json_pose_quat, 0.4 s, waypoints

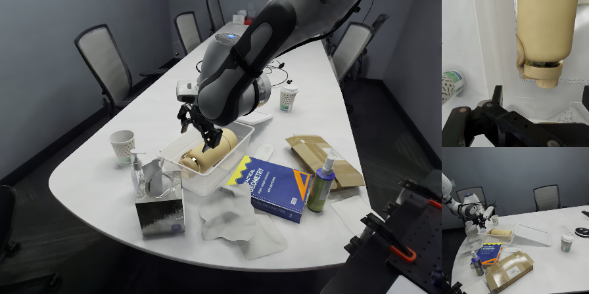R 701 212 160, 35 8 -93, -91 -21 -36, 88. Camera 142 573 606, 63 -53 -57, -63 -77 2
{"arm": {"position": [0.701, 0.212, 0.160], "rotation": [0.142, -0.769, 0.612, -0.116], "gripper": 0.088}}

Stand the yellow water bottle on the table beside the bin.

{"arm": {"position": [0.693, 0.217, 0.148], "rotation": [0.134, -0.770, 0.615, -0.106]}}
